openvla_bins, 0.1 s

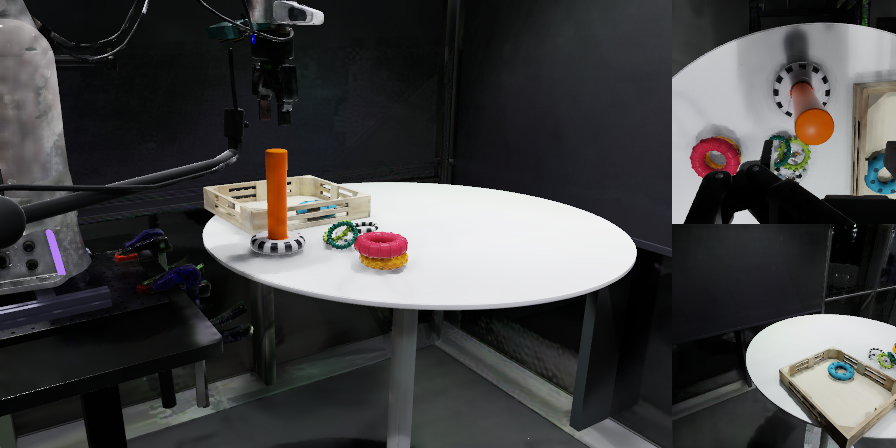R -115 -184 1089, -2 96 27, -48 -25 84, 88. Camera 359, 0 -96 -27

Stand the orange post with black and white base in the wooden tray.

128 128 128 128 128 128 255
